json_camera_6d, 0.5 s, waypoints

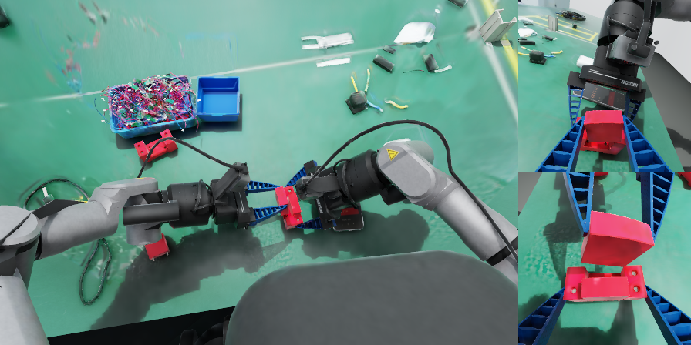R 84 76 851, -67 37 64, -25 -93 28, 90. L 40 55 784, 95 -8 29, 24 79 -57, 45. Camera 873, 0 -30 -95
{"right": {"position": [0.084, 0.076, 0.851], "rotation": [-0.700, -0.031, -0.713, -0.247, -0.927, 0.282], "gripper": 0.090}, "left": {"position": [0.040, 0.055, 0.784], "rotation": [0.185, -0.610, -0.771, 0.240, 0.789, -0.566], "gripper": 0.045}}

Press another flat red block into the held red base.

{"right": {"position": [0.084, 0.076, 0.851], "rotation": [-0.700, -0.031, -0.713, -0.246, -0.928, 0.282], "gripper": 0.049}, "left": {"position": [0.045, 0.057, 0.789], "rotation": [0.186, -0.610, -0.771, 0.236, 0.789, -0.567], "gripper": 0.000}}
